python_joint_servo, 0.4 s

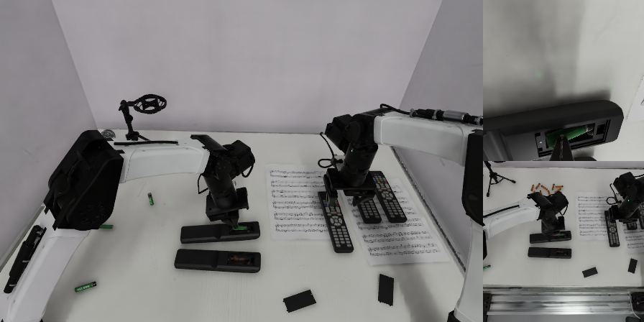R joints 24 110 87 -64 1 21, 343 -254 94, 5 -1 -100, -4 100 -1, 62. L joints -48 132 108 -55 11 -53, 310 18 39, -2 -25 -97, 8 -97 25, 0. Camera -176 7 670, 76 0 -65, 1 -100 2
right.servo_j([0.411, 1.923, 1.527, -1.124, 0.021, 0.372])
right.gripper.move(0.062)
left.servo_j([-0.831, 2.310, 1.886, -0.953, 0.191, -0.924])
left.gripper.move(0.000)

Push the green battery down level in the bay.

left.servo_j([-0.839, 2.322, 1.855, -0.924, 0.191, -0.931])
